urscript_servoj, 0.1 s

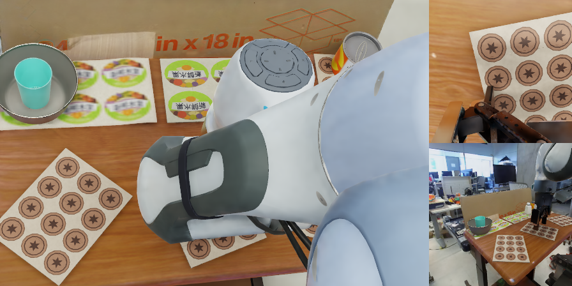R joints 1 24 1 -139 -3 163 -8, 481 16 18, -1 0 -100, -20 98 0, 88. Camera 159 196 861, 43 -20 -88, -8 -98 19
servoj([0.0100, 0.4154, 0.0128, -2.4252, -0.0457, 2.8394, -0.1393])
rq_move(0)

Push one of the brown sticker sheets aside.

servoj([-0.0059, 0.4628, 0.0260, -2.3965, -0.0586, 2.8712, -0.2244])
